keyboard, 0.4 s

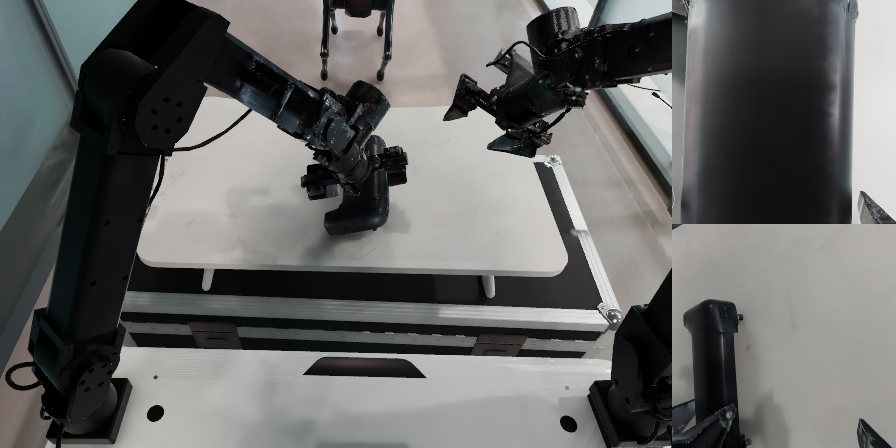R 216 464 603, -40 78 48, 86 50 -11, 86. L 54 570 586, 27 85 44, 96 -29 -3, 88. Camera 619, 1 75 66, 100 -1 0

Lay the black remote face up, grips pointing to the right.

L> d2 f10 w2
